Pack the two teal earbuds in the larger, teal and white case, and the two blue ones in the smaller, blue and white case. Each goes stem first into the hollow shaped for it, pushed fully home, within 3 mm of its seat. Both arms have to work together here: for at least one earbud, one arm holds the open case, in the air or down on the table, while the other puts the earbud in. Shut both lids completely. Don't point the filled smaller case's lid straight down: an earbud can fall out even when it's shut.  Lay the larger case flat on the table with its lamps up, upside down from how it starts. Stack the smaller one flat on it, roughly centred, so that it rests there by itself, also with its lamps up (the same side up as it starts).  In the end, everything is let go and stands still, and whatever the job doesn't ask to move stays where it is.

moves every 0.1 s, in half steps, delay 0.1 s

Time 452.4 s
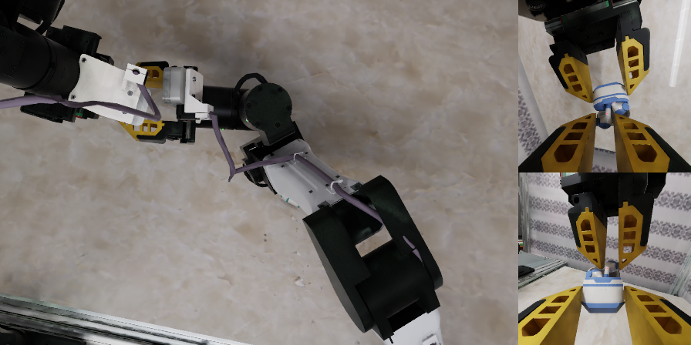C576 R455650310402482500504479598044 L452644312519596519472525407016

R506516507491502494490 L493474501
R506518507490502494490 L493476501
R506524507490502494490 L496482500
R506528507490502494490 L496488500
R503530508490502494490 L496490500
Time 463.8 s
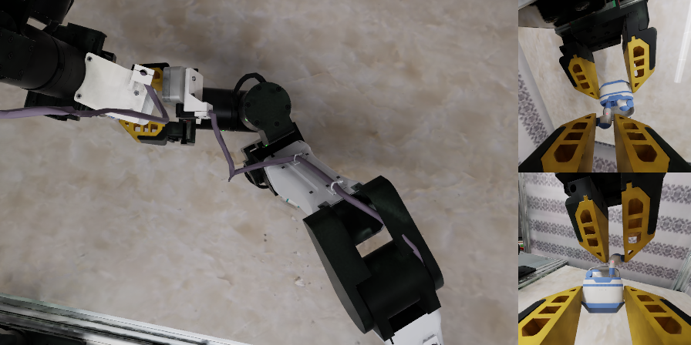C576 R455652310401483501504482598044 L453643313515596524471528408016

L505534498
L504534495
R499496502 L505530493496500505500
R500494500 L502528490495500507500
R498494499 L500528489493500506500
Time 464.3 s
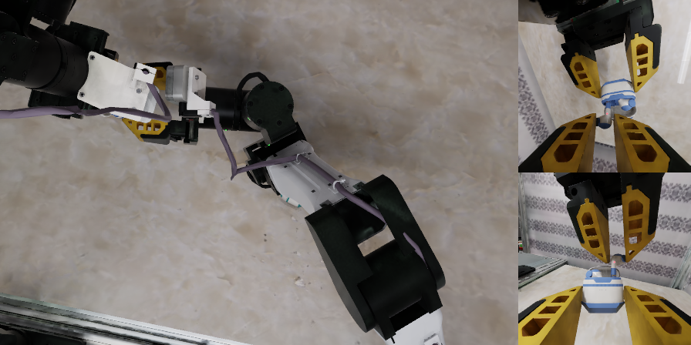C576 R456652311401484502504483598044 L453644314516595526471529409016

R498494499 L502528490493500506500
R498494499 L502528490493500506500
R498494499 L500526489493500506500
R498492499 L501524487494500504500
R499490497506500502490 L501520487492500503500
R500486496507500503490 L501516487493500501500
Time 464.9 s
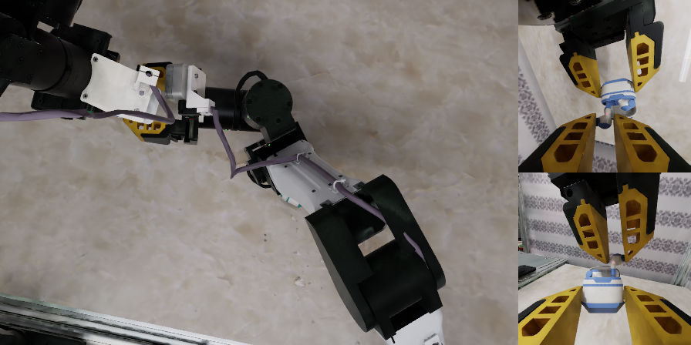C576 R456654311401485502504486599044 L453646315514595527471530409016

R498484495509500504490 L503512488494500500500
R498484495509500504490 L503512488492500499500
R498482495509500504490 L503508488494500500500
R498482495509500504490 L503508488494502500500
R500482496509500504490 L504508489494502500500
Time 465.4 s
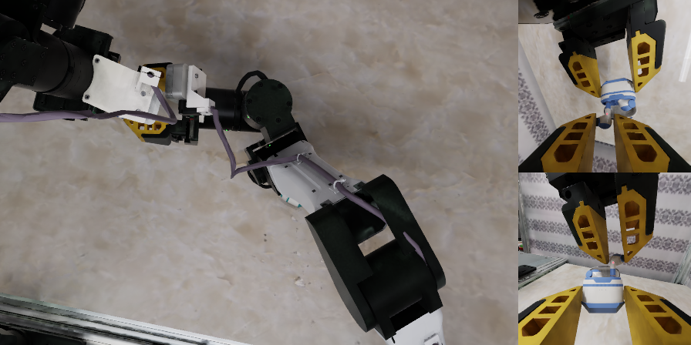C576 R456654311401486502504487599044 L453646315513595527471530409016

R500482496509500504490 L504508489494502500500
R499482497509500504490 L504508489494502500500
R500482496507500503490 L504506489494502500500
R499484497507500505490 L504506489494502500500
R497484497505498504490 L504508489494502500500
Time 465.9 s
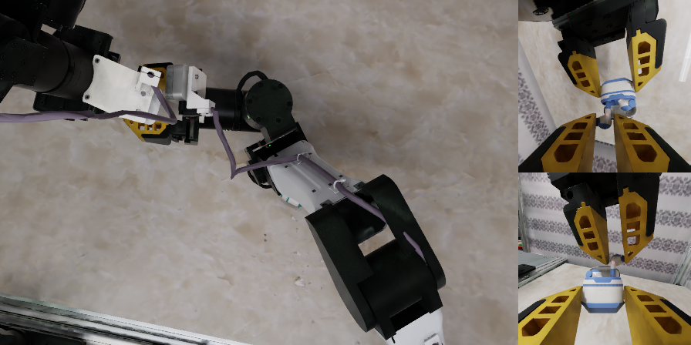C576 R456654311401485502504485599044 L453646315513595527471530409016

R497486497 L504508489494502500500
R496492499 L506504490494502498500
R496494499 L505504493495502496500
R496494499 L505504493495502496500
R496494499 L506504496495502496500
R496494499 L504504495495502496500
R496494499 L505504493495502496500
R496496499 L506504496495502496500
R496496499 L506504496495502496500
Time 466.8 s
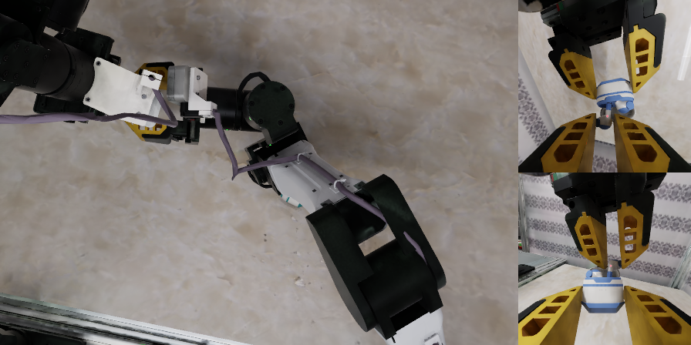C576 R457653311401484502505483598044 L453647314512596526471529409016

R496496499 L504504495495502496500
R496496499 L504504495495502496500
R496496500 L506504496
R496496500 L502496494495500496500
R498496499 L499488491495500496500
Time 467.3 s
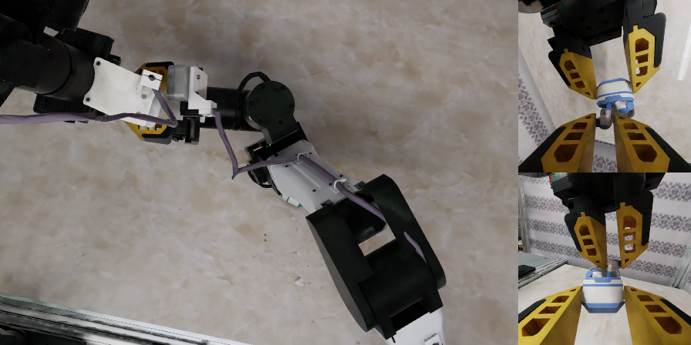C576 R457653311401484502504484599044 L453647314512596526471529409016

R498496499 L496480490495500496500
R498496499 L494472489496500494500
L490466487496500494500
L490464487496500494500
R504506501 L492466488496502494500
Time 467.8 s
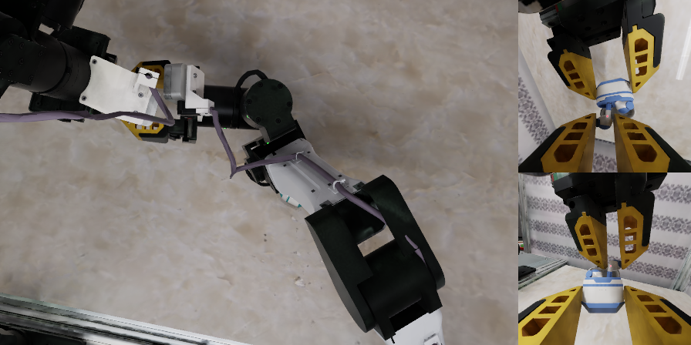C576 R456651311401483500503482598044 L452645314511596525471528408016

R507508505 L495470491499502493500
R508512507 L498474495499502493500
R508514507495504496490 L497476497500502494500
R508514507495504496490 L497476497500502494500
R508514507495504496490 L497476497500502494500
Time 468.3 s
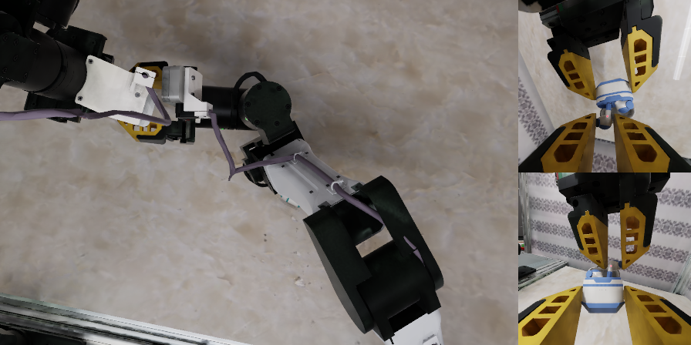C576 R455650310402482499503480598044 L452644313512596524472527408016

R506514507495504496490 L500478496500502494500
R505516509493504495490 L499480497
R505522509490502494490 L494482504
R505526509487502495490 L494484504
R505528509487502495490 L494488504
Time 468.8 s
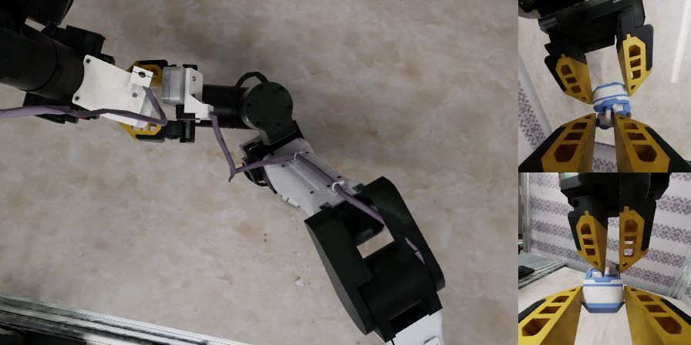C576 R455648310402481499504477597044 L453643311515596522471525408016

R503530508487502495490 L494488504
R503528508488502493490 L494490504
R502528505488500493490 L494490504
R500524504490500494490 L496490505
R499518502493498497490 L500490504
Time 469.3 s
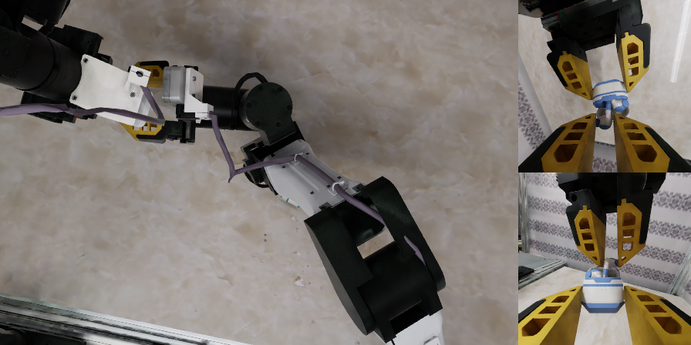C576 R455650310402482501504480598044 L452643311515597521471525408016

R500512500 L499492504
R500508500 L499494504
R500508500 L499496504
R500508500 L500500504
R500508500 L500500504
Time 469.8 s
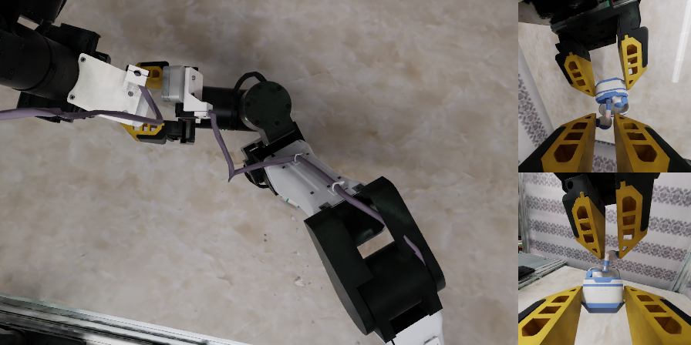C576 R455651310401483501504481598044 L452642312515596523471526408016

R500508500
R500508500
R500508500
R500508500
R500506500
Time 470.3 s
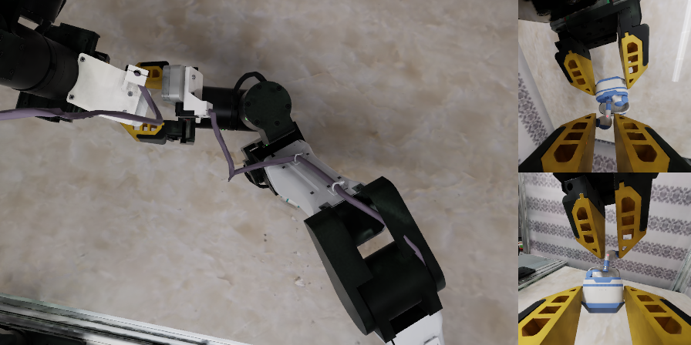C576 R455651310401483501504482598044 L452642312514596523471526408016

R500506500
R500506500 L499502502504498512500
R501506498 L497500501507494525500
L499504504508492529500
L501512503508490529500
L493520501502490522500
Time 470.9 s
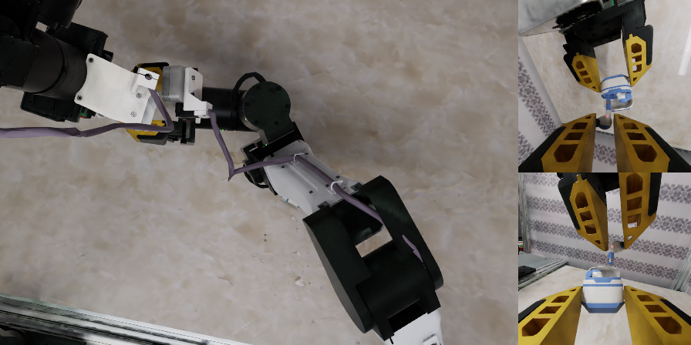C576 R455652310401483501504483598044 L453640312507595529469530410016

L488524502496490516500
L489526500494492510500
L492526499493494508500
L494526498491494507500
L497528497491496505500
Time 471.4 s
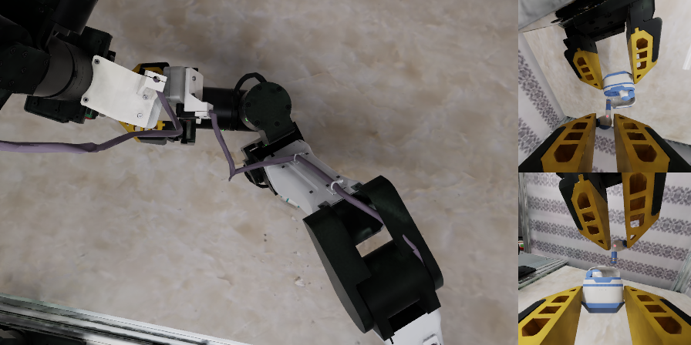C576 R455651310401483500503482598044 L452639313501594533470531410016

L497524497491496505500
L497518497494498504500
L498512495
L498506495
L500506496
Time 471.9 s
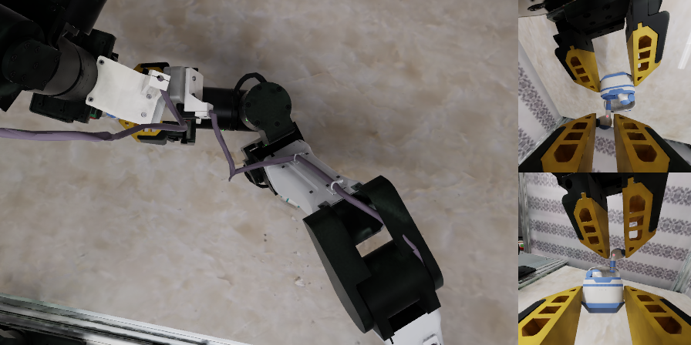C576 R455651310401483500503482598044 L452642313499595530471528409016

L500506496
L501504496
L501504498
L499504497
L499504497
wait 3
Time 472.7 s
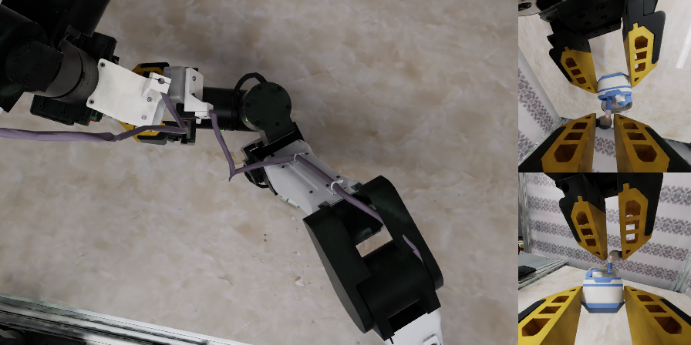C576 R455651310401483500503482598044 L452643312498596529471527408016

hold
L501502498499496504500
L500506496497492507500
L500506496498494506500
L498500499499494504500
L497494503
L499494504
L499494504
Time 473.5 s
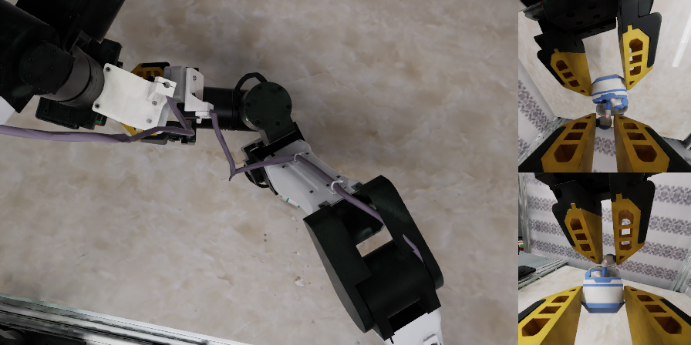C576 R456652310401483500504482598044 L452644311495596527472524407016

L499494504
L498494506
L500494506
L500494506
L501494507
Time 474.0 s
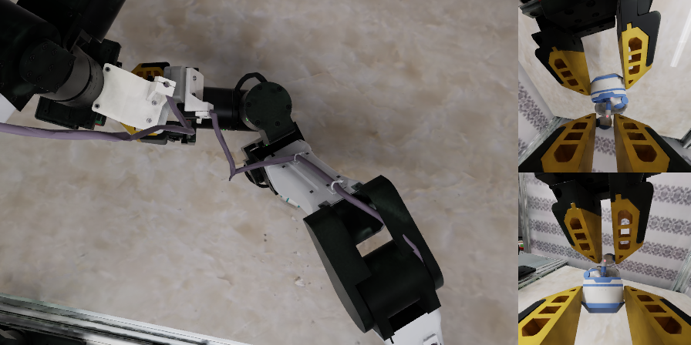C576 R456652310401483500504482598044 L451644311494596526473523407016

L502494505
L502496505
L503498503
L503498503
L503498503
L503498503
L503498503
L503498503
hold
L503498503502502494500
L503500503503502493500
L503500503501502492500
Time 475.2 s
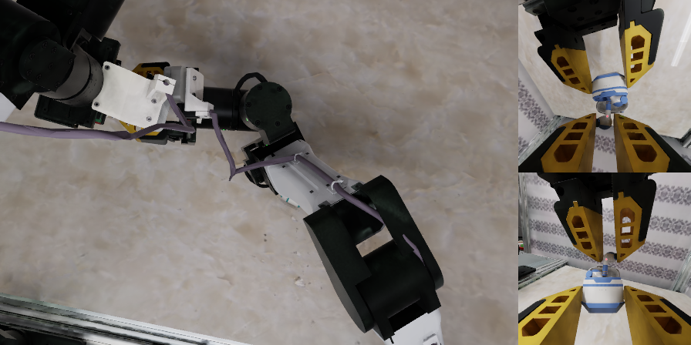C576 R456652310401483500504482598044 L451644312493596527473524407016

L502500501502502494500
hold
hold
L503502499
L501504496
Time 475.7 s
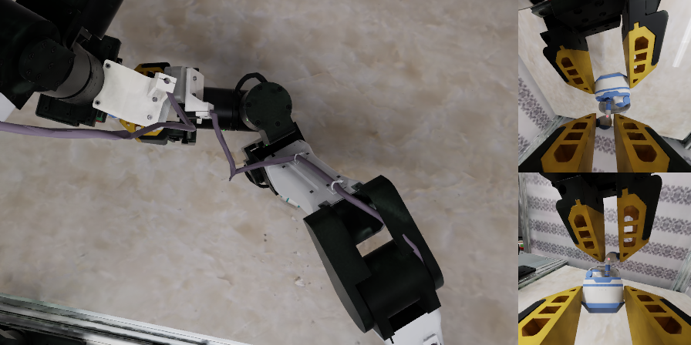C576 R456652310401483500504482598044 L452644312494596527473525407016

L500502496
L500500496
L498500495
L498500495
L498500495
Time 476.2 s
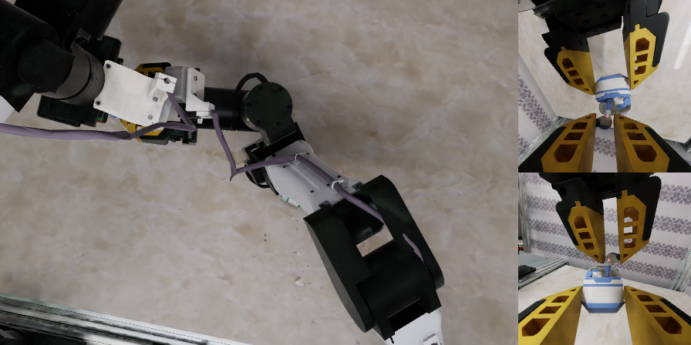C576 R456652310401483501504482598044 L452644312496596528473526407016

L497498497
L499498497
L499498497
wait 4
L493490495
L490484494497502501500
L490486494
L495488496
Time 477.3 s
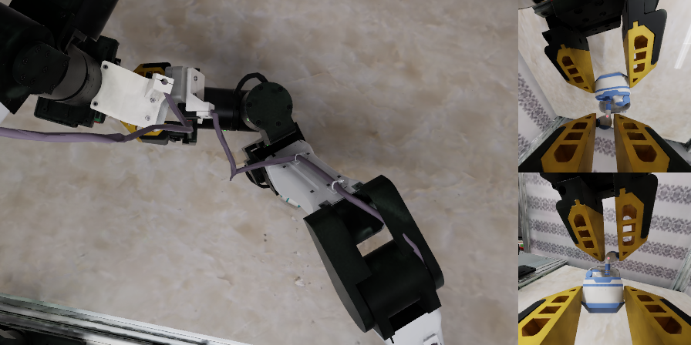C576 R456652310401483501504482598044 L451644312496596529473526407016

L498488495
L500488496
L500488496
L500488496
L499490497
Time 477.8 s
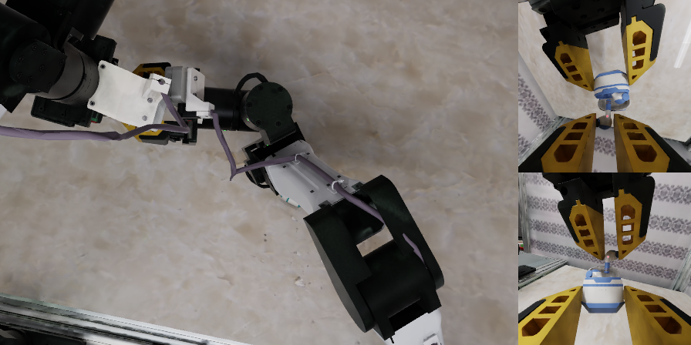C576 R456652310401483501504482598044 L451643312496596528472526407016

L501494498
hold
hold
hold
hold
